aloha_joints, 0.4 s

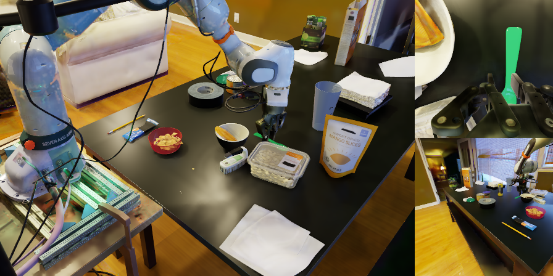R joints -21 53 -9 -90 9 141 67, 595 -331 27, -3 0 -100, 98 -17 -3, 32. Camera -312 -816 716, 63 53 -57, 65 -76 0
[-0.369, 0.918, -0.154, -1.564, 0.162, 2.455, 1.161, 0.37]

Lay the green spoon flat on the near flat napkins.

[-0.395, 0.974, -0.130, -1.505, 0.182, 2.481, 1.148, 0.38]
